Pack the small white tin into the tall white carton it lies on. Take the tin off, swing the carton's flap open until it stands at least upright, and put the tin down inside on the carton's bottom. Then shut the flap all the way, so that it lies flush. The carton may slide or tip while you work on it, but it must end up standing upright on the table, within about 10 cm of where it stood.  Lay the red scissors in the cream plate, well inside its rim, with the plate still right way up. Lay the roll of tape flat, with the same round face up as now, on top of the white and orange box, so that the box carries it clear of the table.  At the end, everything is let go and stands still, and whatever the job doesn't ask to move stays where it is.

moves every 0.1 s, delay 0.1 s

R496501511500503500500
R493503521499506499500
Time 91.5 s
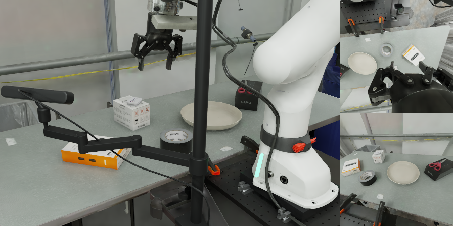C524 R483577492488599506410491456084e582475421

R488507534499510499500
R484511545498512498500
R481514548498513497500
R479518548498513497495
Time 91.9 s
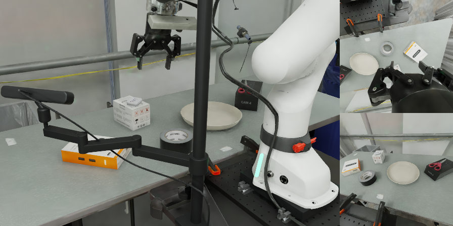C524 R481580501489599505406491466084e576473426

R478521548498514497495
R478523547498514497500
R478524546498514497500
R478525546499514497500
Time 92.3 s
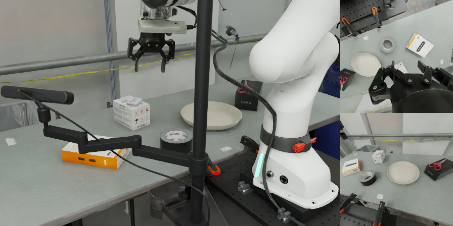C524 R477586514492600504402493479079e565471439

R478526545499514498500
R478527545499514498500
R478528545498514498500
R478528544498514498500
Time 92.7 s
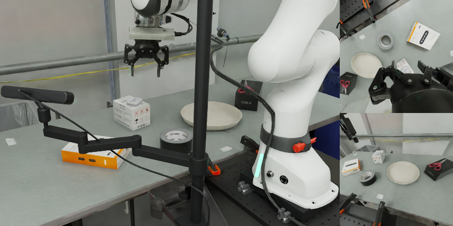C524 R473594526495600504400496493079e556472453

R478529544498514498494
R479530545498514498494
R480530545499515498495
R481531546499515499500
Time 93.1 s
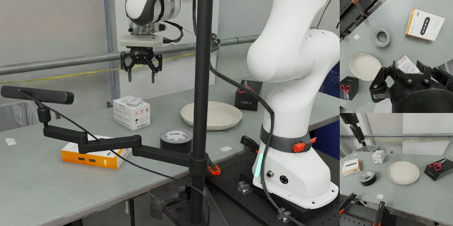C524 R469602536498600502400498507073e548476467

R481531546499515499500
R482530543499513498500
R485522534500510498500
R486519528500507499500
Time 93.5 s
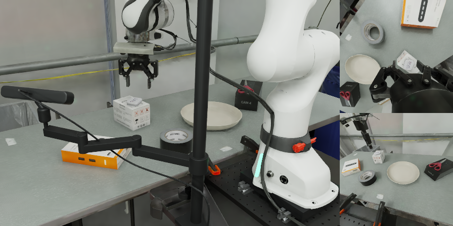C524 R465611548499600500402499520073e543482479

R488515524500505499500
R490512521501504499500
R491510520501503498500
R493509517501503498500
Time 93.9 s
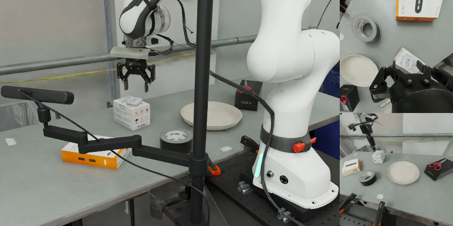C524 R463615552499600499403499524073e540487485

R494507515501502498500
R495506513
R496505512501502498500
R497504511501502498500
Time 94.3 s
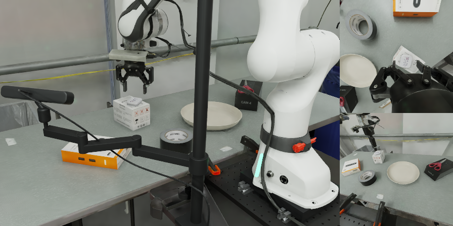C524 R461618556499600499403499525073e538489488

R497504511501502498500
R498502509
R499501507
R500499505
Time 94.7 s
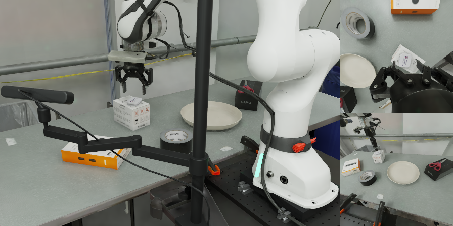C524 R461620558499600499403499526073e537491490

R500498504
R501497504
R501497504
R501498503
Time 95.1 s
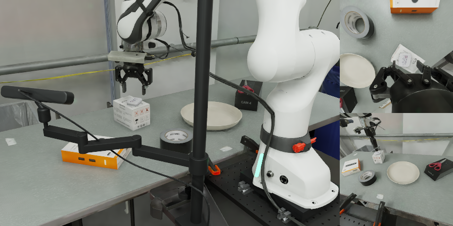C524 R460620558499600500404499526073e537491490

hold
hold
hold
hold
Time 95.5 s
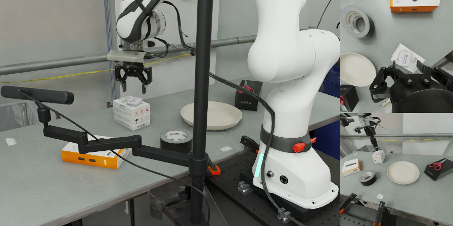C524 R461619559501600500404501527073e536492490

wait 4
R500512500500505500500
R499524500499510500500
R499531500500509500500
R497534501500505501500
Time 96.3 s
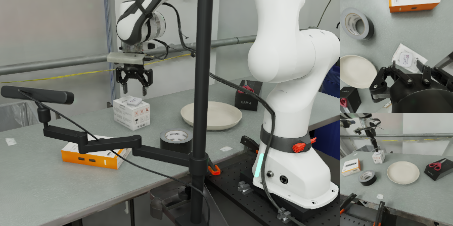C524 R461622558502600499405502532073e535493490

R495524503
R495513504
R495504505
R495499505
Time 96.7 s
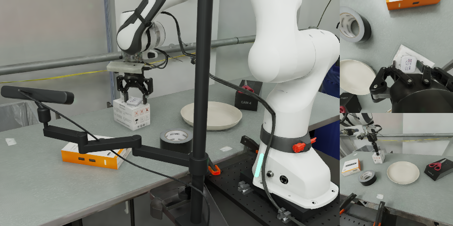C524 R462630558503600498406503534073e533496493

R496499504502501502460
R496499502502501501460
R498500501502500501460
R499501500501500501460
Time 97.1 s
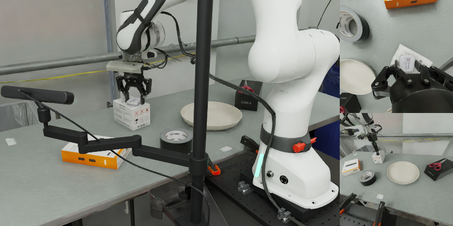C524 R460629559502600499406502535051e533496493

R500501500500500501460
R500501500500500501460
R501501499500500500460
R501501499
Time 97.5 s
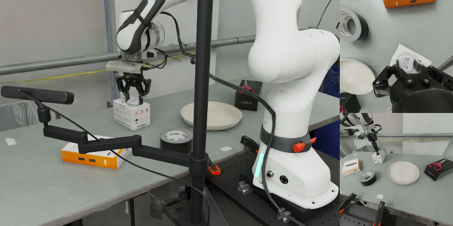C524 R460629559501600500406501535051e533496493

R501501498
R501501498
R501501498
R502492497500497500490
R503483495500495500490
R509479487500487500490
R514474479500479500490
R520476470499474500490
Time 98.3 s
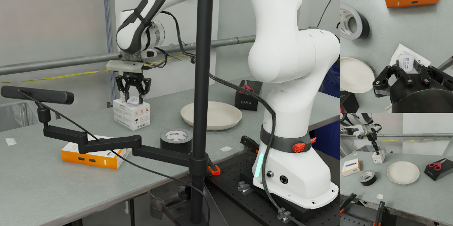C524 R460628559501600500404501530051e533495492

R524479465499471500490
R527486464500470500490
R529492464500470501490
R528498464500470501490
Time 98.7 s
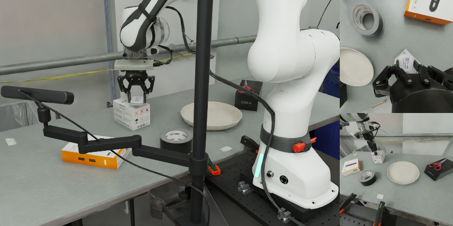C524 R465625549501600499400501500051e537489488

R528501466500470501490
R526506469501469500490
R524509471501469500490
R521513475501469500490
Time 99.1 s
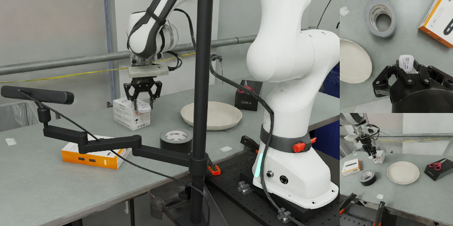C524 R471629540501600499403501475051e540486485

R518517478501470501490
R515522483501474501490
R511526486500478501490
R506520492500485501490
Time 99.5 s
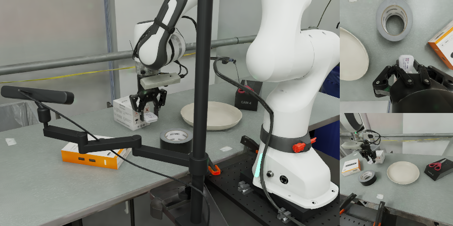C524 R477636533502600500414502449051e541486486

R503521498500490501490
R501520503500494501490
R501520504500496501490
R499518504
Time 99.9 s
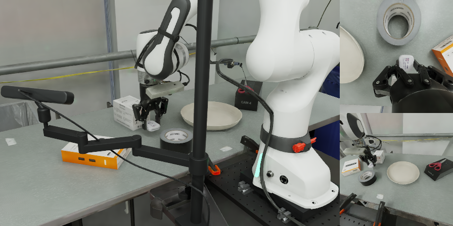C524 R478643530501600500418501442051e540489489

R498515504
R496512505
R495509506
R494508507
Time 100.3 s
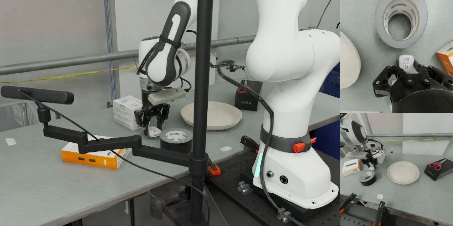C524 R479649529501600499419500441051e538492492

R494508507
R494509507
R495506507
R494503507
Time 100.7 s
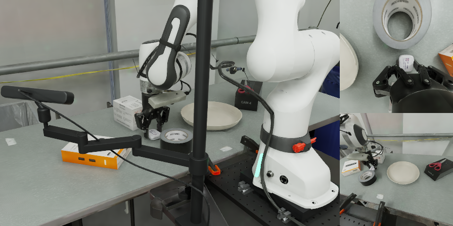C524 R479651529501600499420500441051e537494493

R494500507
R494499508
R495498508
R495499507
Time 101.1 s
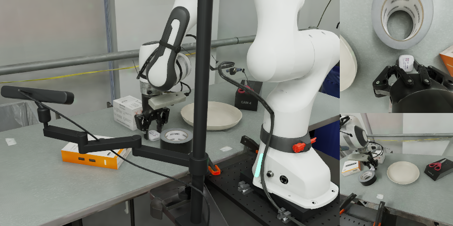C524 R479652530501600499420500440051e536494493

R496499506
R497500503
hold
hold
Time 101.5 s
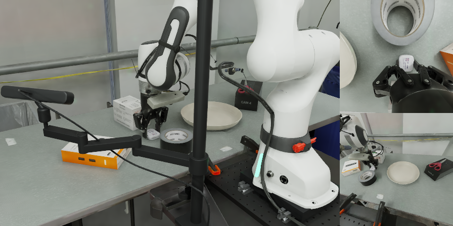C524 R478651531500600500420500440051e536495494

hold
R502500500
R502499500
R502499500
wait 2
R501499500500500499523
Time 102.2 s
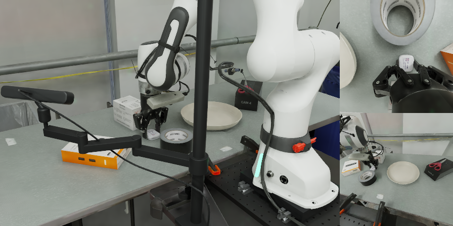C524 R478652531500600500420501440051e536495494

R500499500500500500523
R500499500500500500523
R500499499500500500516
R500499499500500500507
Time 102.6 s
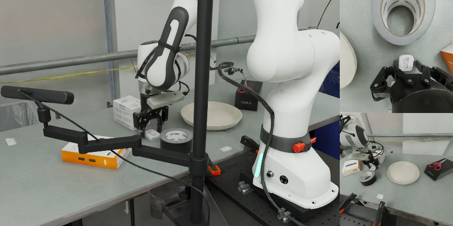C524 R478652531501600500420501440071e536495494

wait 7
R501487500
R500475500
R499454504500499501482
R498437507499498501482
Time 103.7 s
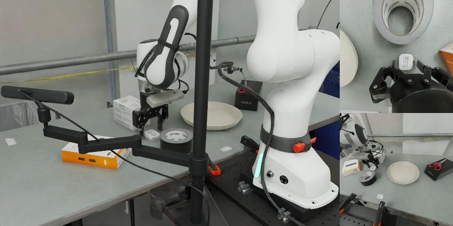C524 R477649532501600501420502440073e537493492

R496428518498497502465
R495426528498496502475
R492441535498496503464
R489457538497496503474
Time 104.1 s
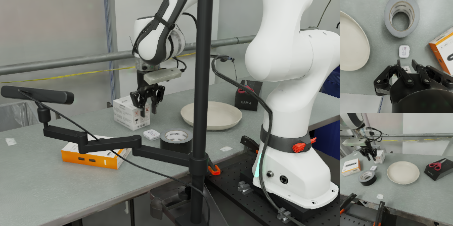C524 R475626540501600501421502439034e544485485

R486472538496496503484
R488487527496496503493
R484496530496496503483
R481503534496496504483
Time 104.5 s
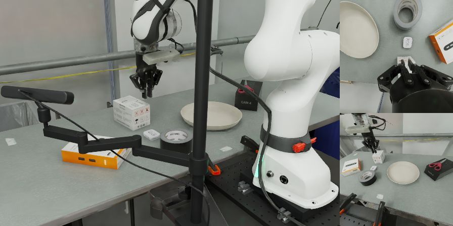C524 R473617549501600502422502437014e545484485

R479506540495497504486
R482508536496497504500
R484514533496497503500
R486518528496498503500
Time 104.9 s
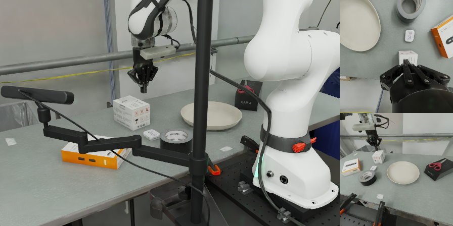C524 R469617558500600500423500436000e544488490

R488519525497498503500
R489519523497498502500
R491517520498497502500
R492515518498497502500
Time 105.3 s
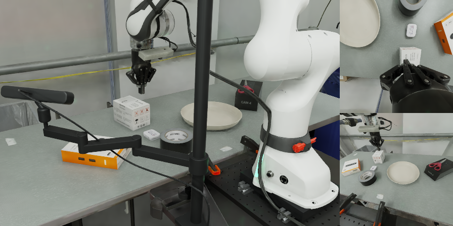C524 R467620564498600498423497436000e543492495

R493513516499497501500
R494512515499497501500
R495512515499497501500
R495512514
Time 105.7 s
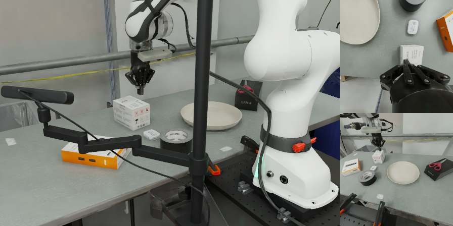C524 R466622566498600498424497435000e542495497

R496511512
R497510510
R497509508
R498508506
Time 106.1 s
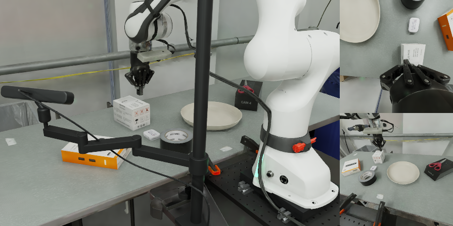C524 R465623568497600497424496435000e541497499

R498506505
R499505503
R499502502
hold
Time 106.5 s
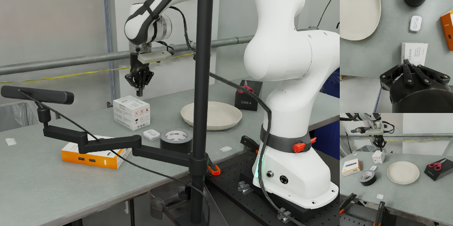C524 R465625569497600497425496434000e541498500

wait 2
R501499499
R501499499
R501499499
R501499499
R501499499
R501499499
R501499499
R501499499
R501499499
R501499499
R501499499
R501499499
R501499499
R501499499
R501499499
R501504499
R502510499
R501512499
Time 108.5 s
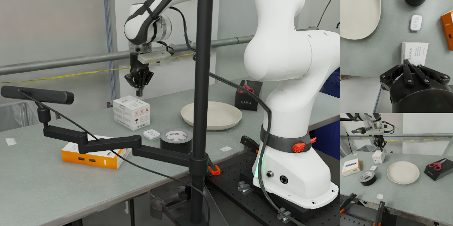C524 R465625570497600497425496434000e541499501

R500513499
R498512500
R496512501
R496513501
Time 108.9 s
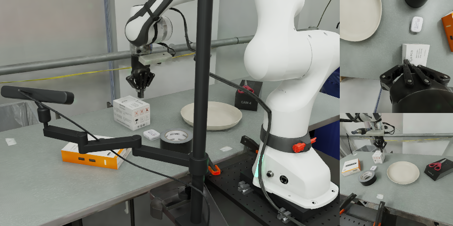C524 R466627569498600496425496434000e540499501

R496514500
R497518499
R497521498
R497523498
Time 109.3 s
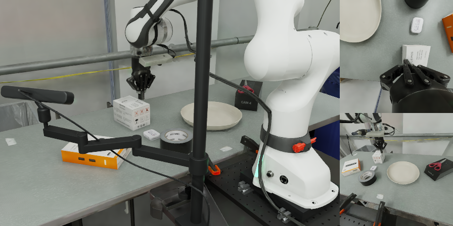C524 R467629568499600495425496434000e540499501

R497524498502500502500
R498528496
R498533495
R498532495498501505500
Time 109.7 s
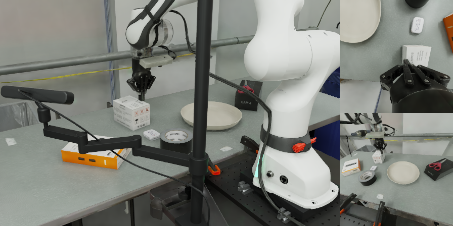C524 R467629568498600496425496434000e540499501

R498532494494501509500
R498532494491501512500
R498532494488500515500
R496531493486500516500
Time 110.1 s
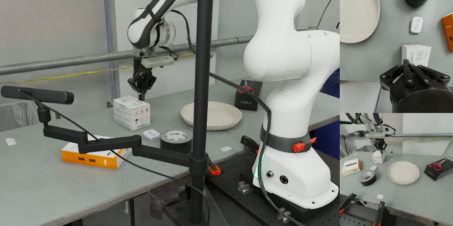C524 R467629568493600493425490434000e542499502

R494531491486500516500
R492531490485500516500
R491531489485500516500
R490530488484499516500
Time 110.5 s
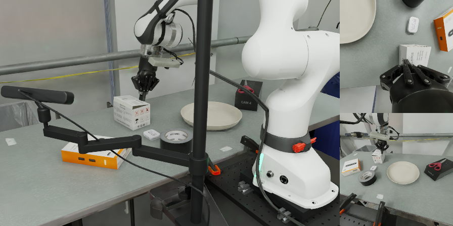C524 R467629568478596482428472437000e550502507

R490530489484499516500
R489530488484499516500
R488530487484499516500
R488530487487499512500
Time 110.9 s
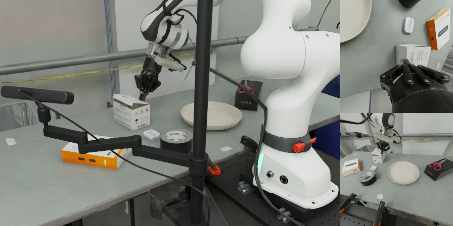C524 R467629568468591473432458440000e555505511

R488530487490499509500
R487512494493499506500
R485494500495499505500
R485483500499500501515
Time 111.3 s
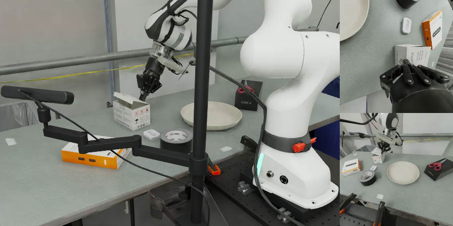C524 R467629567463587467435451443000e558508513

R485472501503500497515
R488472503507501493519
R491473502510501489510
R494479499514501485515
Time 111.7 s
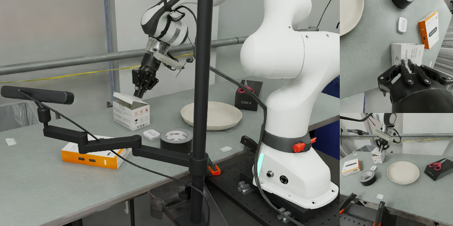C524 R463624567465588469434453441019e555506511

R496484496516501482508
R496487494518502480515
R495488495520502481508
R494489495521502481514
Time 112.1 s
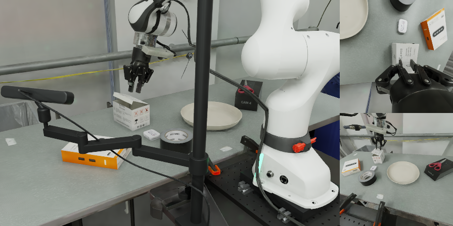C524 R459619564485597483428477435038e546499503

R493490495521502482508
R492492495520502483513
R492493494520502483507
R493496493519501482512
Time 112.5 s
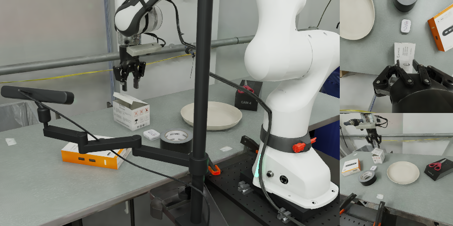C524 R457616562502600500426501433051e538495495

R492497493518501482507
R490499494518501482505
R489501496517501483500
R489503500513501488500
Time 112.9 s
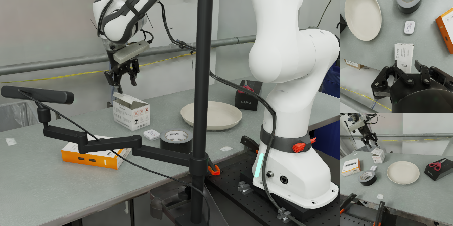C524 R455614558521596518429528435060e530494489

R489509503509501492500
R490514506505501496500
R492517507504501497500
R491518506503501498500
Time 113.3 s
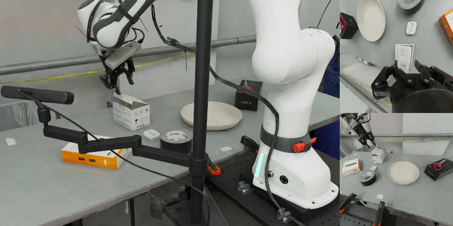C524 R453614556530592526432540439060e525496486

R490518504503501498500
R489515502503501498500
R490513503
R491510504
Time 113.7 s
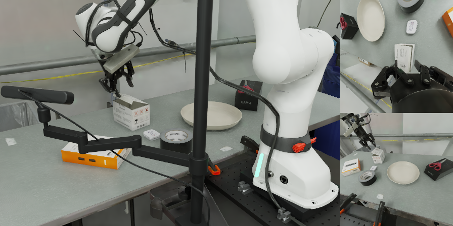C524 R453617556532591528432542440060e524497486

R492509505
R493508505
R493508505
R493508503
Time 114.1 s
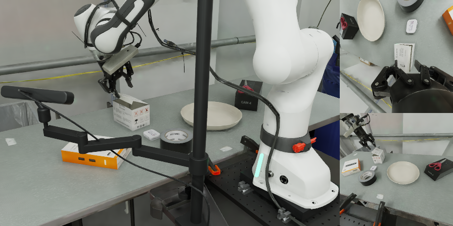C524 R452617556532590528432543440060e523498486

R495507502
R497504501
hold
hold
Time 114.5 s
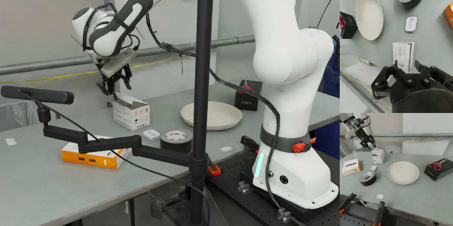C524 R451620557533590529432543441060e521500487

R500497499
R501498498
R501499498
R501499498
R501499498
R502499498
R502499498
R502499498
R502499498
R502499498
R502499498
R502499499
R502499499
R502499499
hold
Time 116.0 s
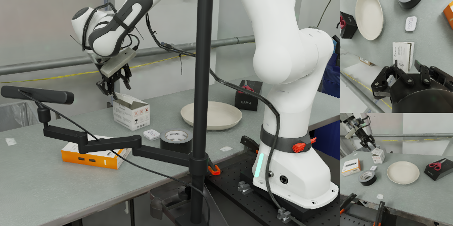C524 R451619557533590529432544441060e521500487

hold
hold
hold
hold
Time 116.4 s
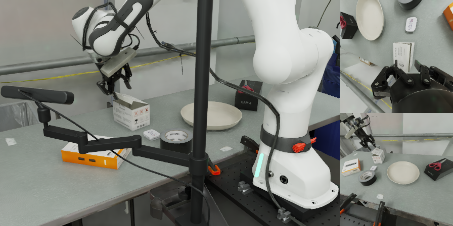C524 R451619557533590529432544441060e522500487

hold
R502507503
R505514506
R508521508499499501500
R508526511
R504523510
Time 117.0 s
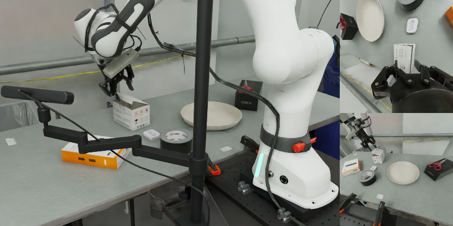C524 R454622557533590528432543441060e522500488

R500517509
R496511507
R493508506
R493506505501498501460
